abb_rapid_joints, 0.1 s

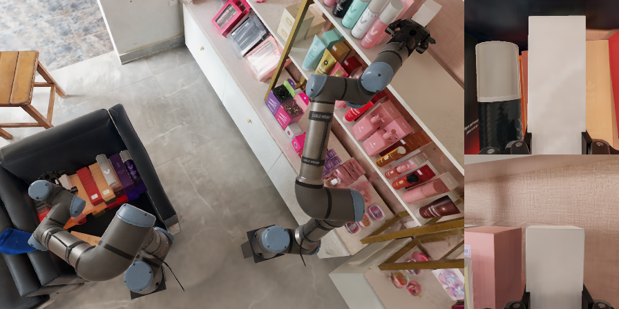R joints -108 -102 -44 -35 53 -1, 507 -781 895, 58 -81 -1, -81 -58 2, 48. L joints -39 -95 -120 -46 84 36, 436 588 108, 17 5 -98, 24 -97 0, 46. Camera -45 82 1520, 34 -21 -92, -26 -96 12
T_ROB_R: MoveAbsJ [-108.1,-101.9,-44.1,-34.6,53.5,-1.2], vmax, fine, tool0;
T_ROB_R: g_MoveTo 47.6;
T_ROB_L: MoveAbsJ [-39.3,-95.2,-120.5,-46.2,84.1,36.3], vmax, fine, tool0;
T_ROB_L: g_MoveTo 45.6;

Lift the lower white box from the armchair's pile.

T_ROB_R: MoveAbsJ [-108.1,-101.5,-45.2,-33.8,53.5,-1.2], vmax, fine, tool0;
T_ROB_R: g_MoveTo 7.1;
T_ROB_L: MoveAbsJ [-39.3,-94.9,-120.5,-46.3,84.1,36.3], vmax, fine, tool0;
T_ROB_L: g_MoveTo 5.9;
